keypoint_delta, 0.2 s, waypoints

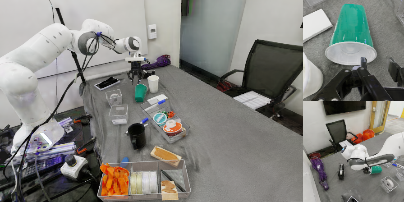R -158 538 1030, -6 79 -61, -100 -1 9, 36. Camera 621, -4 57 82, 100 7 0

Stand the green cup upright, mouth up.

R493520477497501501506502500
